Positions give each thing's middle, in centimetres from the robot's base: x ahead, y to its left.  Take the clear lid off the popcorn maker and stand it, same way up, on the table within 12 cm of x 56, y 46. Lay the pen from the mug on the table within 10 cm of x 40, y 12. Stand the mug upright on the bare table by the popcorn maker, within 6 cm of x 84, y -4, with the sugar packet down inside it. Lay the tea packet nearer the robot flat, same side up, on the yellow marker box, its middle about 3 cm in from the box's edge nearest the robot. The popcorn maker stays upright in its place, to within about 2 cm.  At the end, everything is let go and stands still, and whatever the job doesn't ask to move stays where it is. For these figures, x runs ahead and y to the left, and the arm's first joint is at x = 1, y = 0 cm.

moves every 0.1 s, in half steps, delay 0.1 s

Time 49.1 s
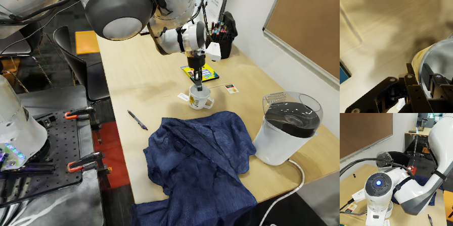C546 R548645430529595486485491402018e473523354

hold
hold
R498498499500500500482
R498498499500500500482
R498498499500500500484
R498498499500500500493
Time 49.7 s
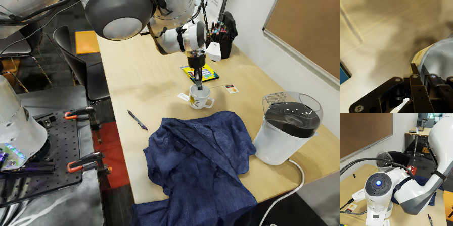C546 R548645430529595486485491402007e473523354

R498498499500500500493
R498498499500500500493
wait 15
R498472499
R501448498
R516418493500494500493
R531398484499488502493
R560394471497474503493
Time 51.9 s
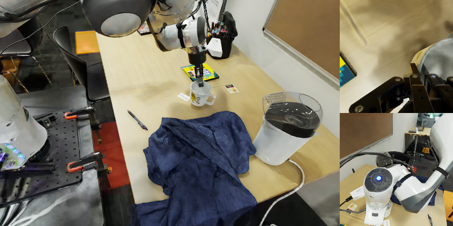C546 R550638431531594489486493401007e472520351

R584398461495462503493
R602426455495456503493
R615452458496452505493
R622498465498450506493
R627534475502448507493
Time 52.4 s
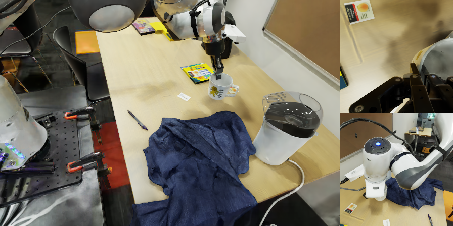C546 R567622422535594493512488401007e472518345

R615568486504452508493
R604590493506456508493
R578598500506470508493
R559596504506484505493
R541582510505492504493
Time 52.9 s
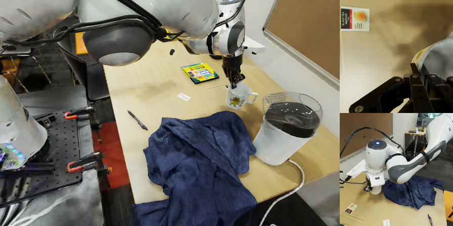C546 R581634418533594502535490407007e476531343

R531568513
R527552512
R525542508
R524536502
R524532499
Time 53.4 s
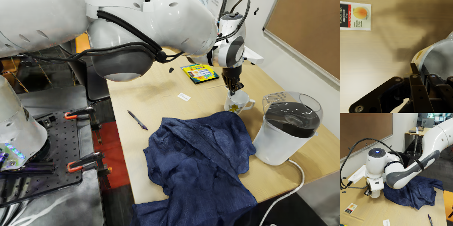C546 R582642420531595504536492407007e477539345

R523526498
R521522497
R520518498
R520518498
R520516498498498499523
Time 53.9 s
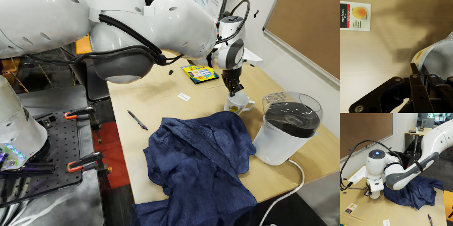C546 R583643420531595504536492407007e478541346

R518518497498498499523
R517516498498498499522
R513514497497500500513
R507512498499500502505
R503508497
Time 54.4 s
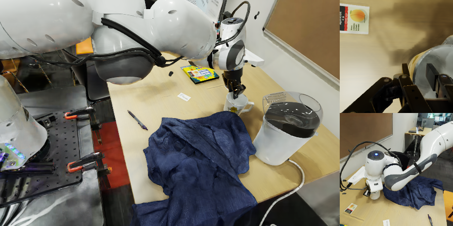C546 R585645420533595503537491408030e478543347

R498504496
R495500496
R494498498
R493498499
R493498499
R493498499
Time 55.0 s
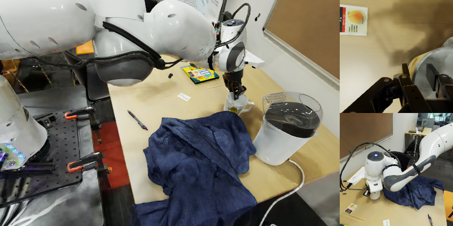C546 R586645419532595504537491408030e478544348

R494496498
R494496498
R496496499
R496496499
R496496499
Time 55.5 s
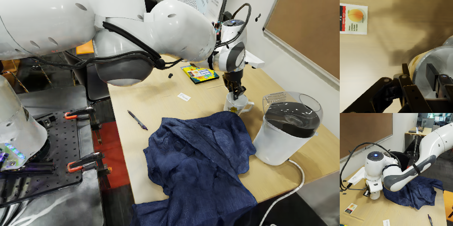C546 R585646419532595503537491407030e478544348

R498496499
R497496497
R497498497
hold
hold
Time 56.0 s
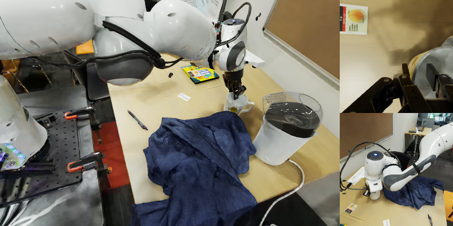C546 R585645419532595503537491408030e478544348

hold
hold
hold
hold
hold
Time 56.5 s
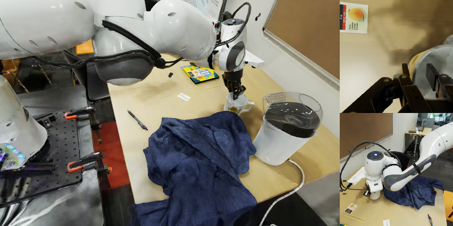C546 R585645419531595503537491408030e478543348

hold
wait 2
R500476503
R500454503
R496428502
R493410499
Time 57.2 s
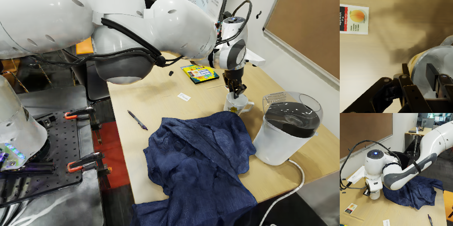C546 R585641420532595504537491408030e477540347

R478424498501508506500
R467444499501514511500
R449480502502524520505
R438508506505534525505
R431526511507540529507
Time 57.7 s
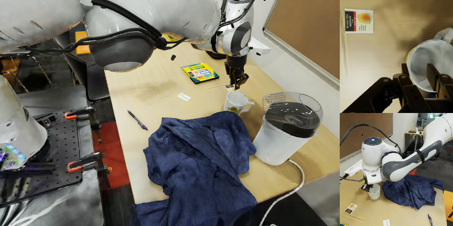C546 R579631420524597502530495405035e477533345

R430532512509542530500
R430534515509544533506
R434534518509544533500
R434536521510544532506
R437538523510544532500
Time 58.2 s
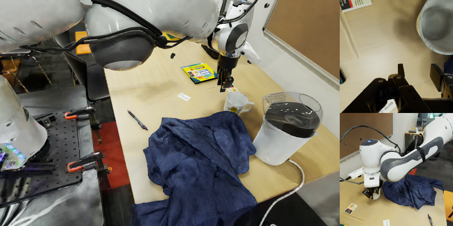C546 R565636422504600502505502400042e477533345

R437540523512546533507
R437540523512546533500
R437540523512546533507
R437540523512546533500
R437540523512546533507
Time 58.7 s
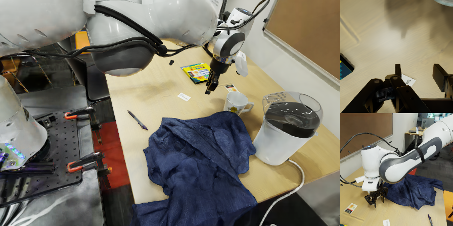C546 R553642424487599508480505402051e477536344

R437538523512546533500
R437538523510546535506
R437536523512546536500
R438536522512544533506
R440534523512544533500
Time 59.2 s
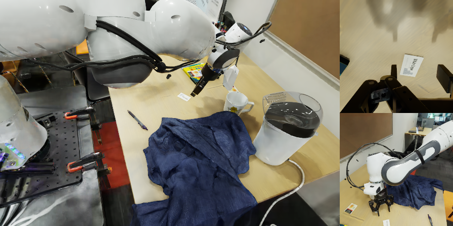C546 R538649427468593519452502412060e478540340

R463524519509532523500
R486516520508522512500
R505508519506514502500
R512504520506510499500
R513504519505508497500
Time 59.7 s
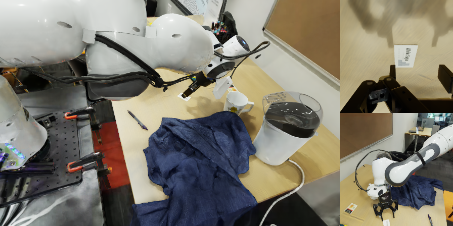C546 R531651428461588525442497419063e478543336

R516504516505506497500
R512506510504504498500
R508506506
R507506504
R509504502
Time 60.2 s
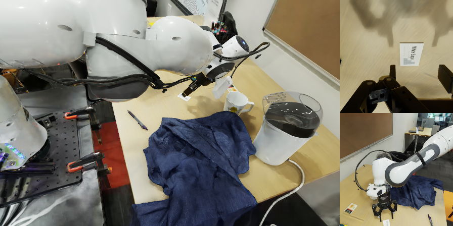C546 R532652430462588528440500420063e478544336

R508502499
R507502498
R504502498
hold
hold
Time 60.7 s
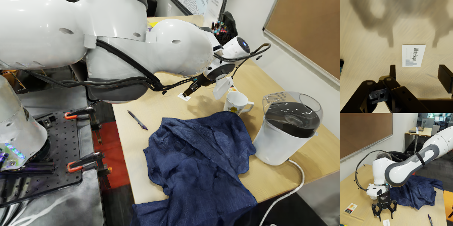C546 R533652430462588529439500420063e478544336

hold
hold
hold
hold
hold
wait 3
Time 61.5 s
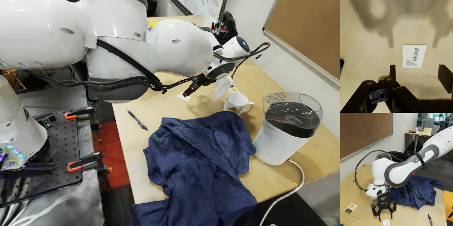C546 R533652430462588528440500420063e478545337

R497514500
R495528503500496500500
R495528503
R497532503
R500532503
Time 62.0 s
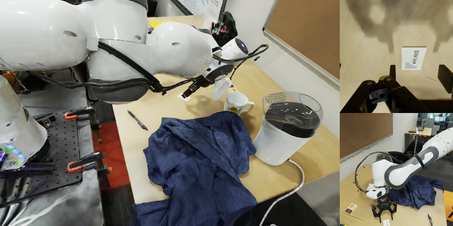C546 R532655430461588528440499420063e478546337

R503524500
R504524501
R506522499
R506520499
R504520501e500500513
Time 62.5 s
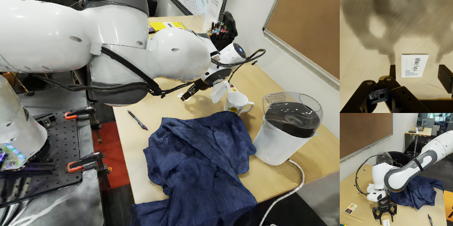C546 R532659430461588527441498420063e478549339

R506520502e500500516
R506516505
R506504508
R505500507
R503500505504500498487
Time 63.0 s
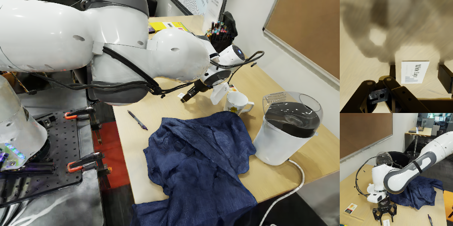C546 R532661430461588526441498419063e478550340

R502500504504500498487
R502502504504500498484
R497504500503500500494
R496506499503500500492
R495506496
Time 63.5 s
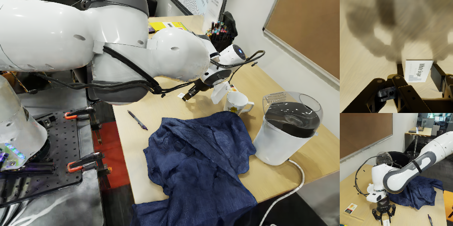C546 R533660431461588528441499419044e478550341

R495508496500498500495
R494508495
R494508495498498499495e499486507
R494508495e501488506
R494508495498500499461
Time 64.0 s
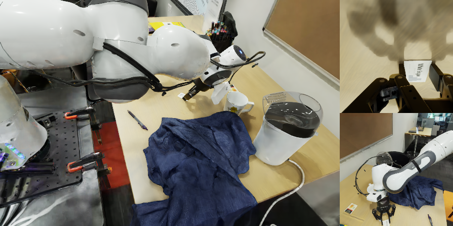C546 R533660431461588528441500419036e478549341

R494510495498500499464
R494510495498500499464
R494510495500500500464
R494510495
R494510495
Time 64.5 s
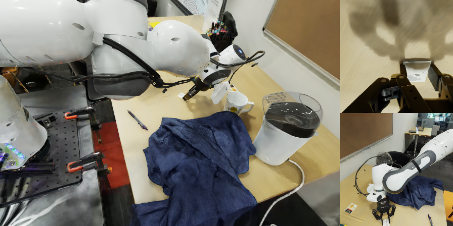C546 R533660431462588528441500419036e478547342

R494510495
R494510495
R494510495
R494510495
R494510495
R494510495
R494510495
R494510495
R494510495
R494510495
R494510495
R494510495
R494510495
R494510495
R494510495
R494510495
R495486496
R500464497
R514438493498498496490
R530414489495496491490
R557404477490492481490
R579404467483488473490
R597410455480482465490
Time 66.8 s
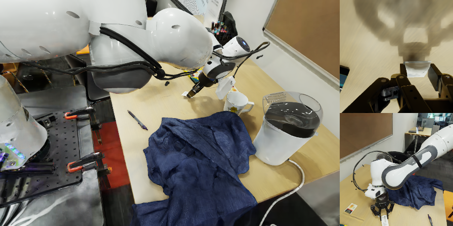C546 R540651429469592524443503418036e478541342

R609420450475480461490
R619424450475480458490
R624426450473480457490
R628428452473480457490
R629428453474480456490
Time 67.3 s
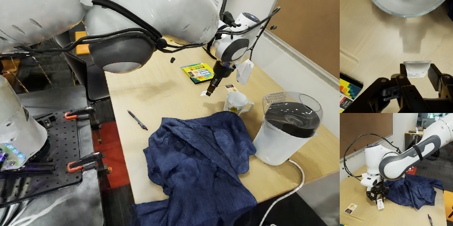C546 R561640419492599507455503411036e476533346

R629430456476482457490
R628432458479482457490
R613442463482486462490
R598450469484488466490
R564466482489492478490
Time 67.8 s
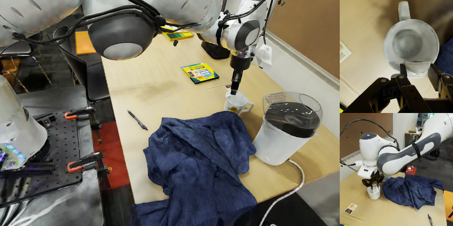C546 R582629410517598494466500406036e475530350

R538478495495496488490
R519488502498500493490
R513490503
R510492503
R509492502
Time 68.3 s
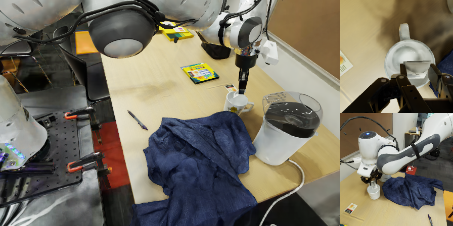C546 R586627409522597492469499405036e475530351

R507494504
R503496505
R501500506
R499502504
R499504502
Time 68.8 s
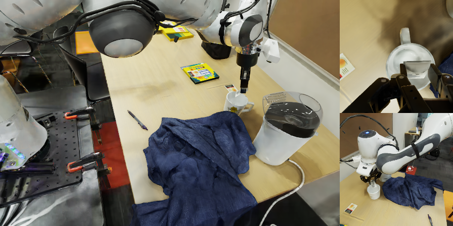C546 R587626409524597492468500405036e475530351

R498506499
R497506497
R497504497
R498502496
hold
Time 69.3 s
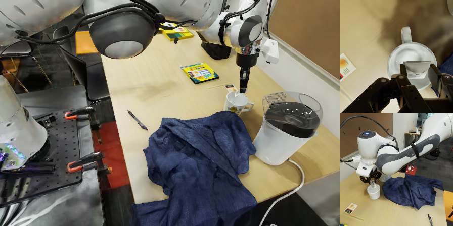C546 R587627410524597492467500405036e475531351

hold
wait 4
R496518502
R490538502
R489558504
R491570505
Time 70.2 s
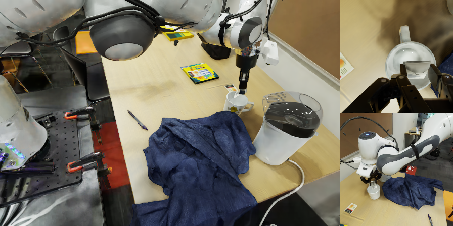C546 R586630409522597491468499405036e476533351

R498570506
R506562505
R512542505
R519532505
R521526507
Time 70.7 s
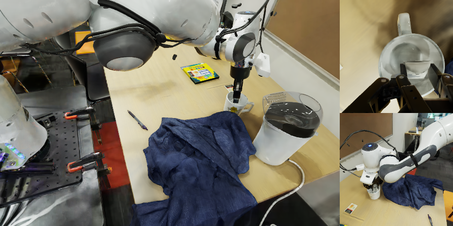C546 R584640408520598492468499405036e477538351

R522526508
R519524508
R519522508
R521520507
R521520507
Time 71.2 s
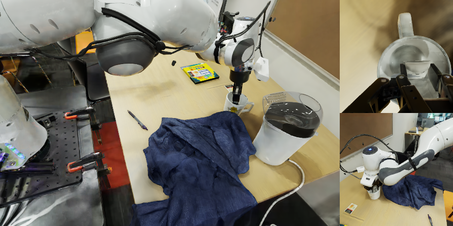C546 R585645408520598492466499406036e477542353

R521520507499496494490
R518518507499496494490
R518512507499496494490
R515506507499496494490
R515502507499494494490
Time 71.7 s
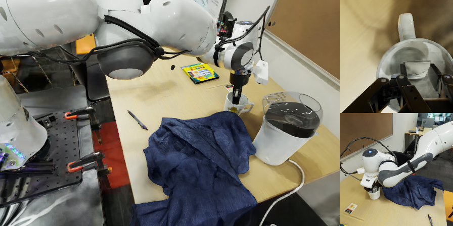C546 R586648408520598492466499406036e477545354

R513500506499494494490
R513500506499494494514
R511502506500496497509
R506502505501498498509
R502502504
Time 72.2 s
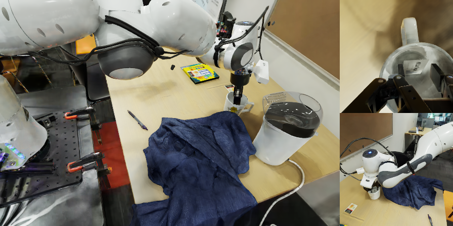C546 R587647409523597491468499405044e477545355

hold
hold
hold
hold
hold
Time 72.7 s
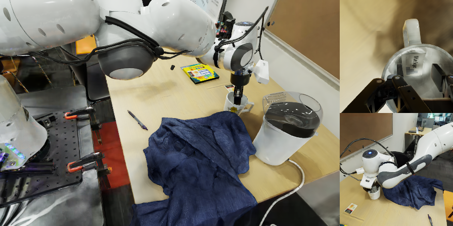C546 R588648409523597492468500405045e477546355

hold
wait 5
R494476501
R487452503
R481420505
R469396506
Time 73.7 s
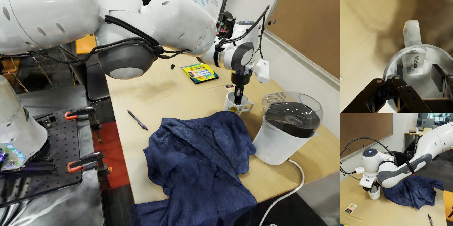C546 R588644410524597493468501405045e476543354

R470380496503508500500
R471374481504518498500
R481372461508534496500
R489374447511544496500
R496374442515550494500
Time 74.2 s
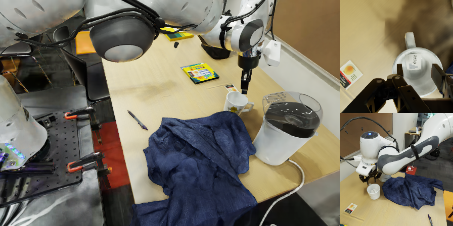C546 R590625409527596497461508408045e475531350

R499374442516552493500
R500374446518552491500
R502376447519554490500
R505384450519554490500
R508392450519554490500
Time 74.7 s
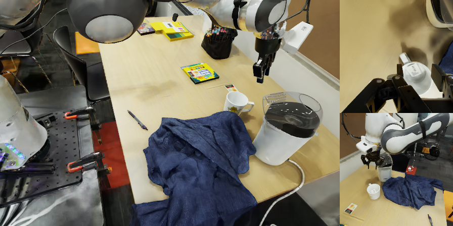C546 R596602399532595499435521427045e472518343

R513406446522552489500
R517418444522552489500
R521434440522554489500
R527446436520554488500
R534462430520554488490
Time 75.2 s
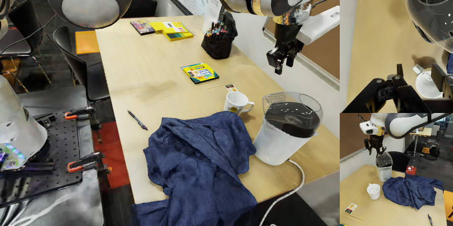C546 R603584387540592501417536458045e469511337

R541472425520554488490
R549490419521554487485
R557500415521554487493
R556516422520550488489
R555526434519544490495
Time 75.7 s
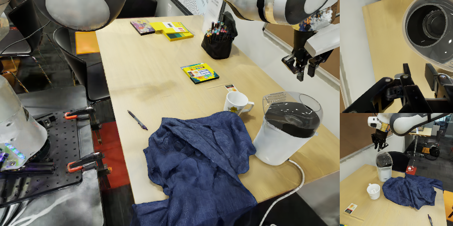C546 R612582370547588498412546490027e469512334

R541524463515530491500
R526516488509518495500
R513506503505510497500
R508498509503508497500
R505496509501506498500
